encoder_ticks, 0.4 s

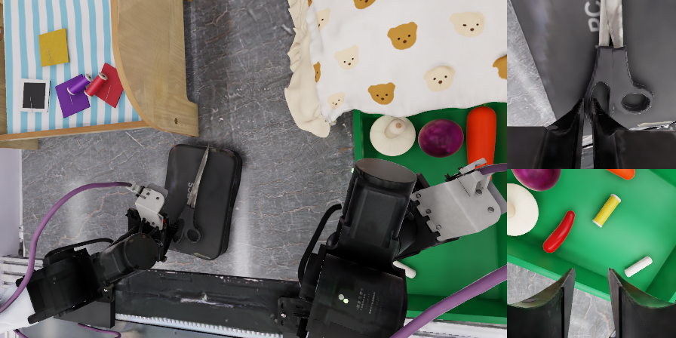R joints -14 72 58 -54 27 39, 232 -422 147, 21 -52 -83, -86 -51 10, 37. L joints -64 96 62 -39 -18 -41, 171 19 65, 39 -13 -91, -34 -94 -1, 7. Camera 301 -349 675, -1 29 -96, 1 -96 -29
1883,2868,2704,1435,2356,2488,37,1318,3138,2751,1607,1843,1577,7

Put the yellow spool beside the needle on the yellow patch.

1799,2961,2769,1384,2384,2707,37,1318,3138,2751,1607,1843,1577,0
